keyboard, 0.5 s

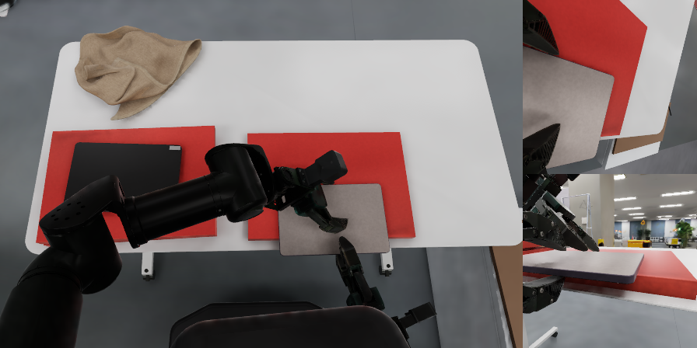R 194 847 126, -26 22 94, 7 98 -21, 37. L 211 858 224, 72 69 5, 23 -16 -96, 96. Camera 884, 2 95 33, 100 -2 0

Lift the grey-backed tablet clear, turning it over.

R> f1 L> r4 w3 i1 x1
